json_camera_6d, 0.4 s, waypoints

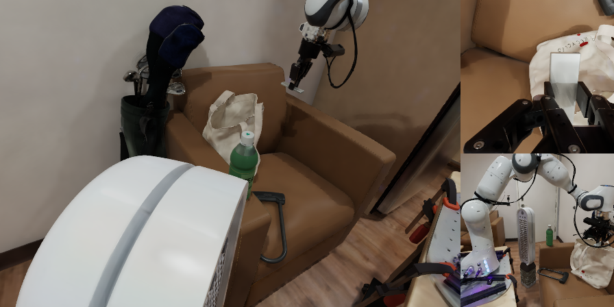R 244 -261 892, -23 75 62, -62 37 -69, 29. Camera 483, 9 -80 -59
{"arm": {"position": [0.244, -0.261, 0.892], "rotation": [0.749, 0.543, -0.380, -0.620, 0.372, -0.691], "gripper": 0.029}}

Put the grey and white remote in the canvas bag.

{"arm": {"position": [0.059, -0.254, 0.868], "rotation": [0.809, 0.531, -0.251, -0.525, 0.464, -0.713], "gripper": 0.000}}
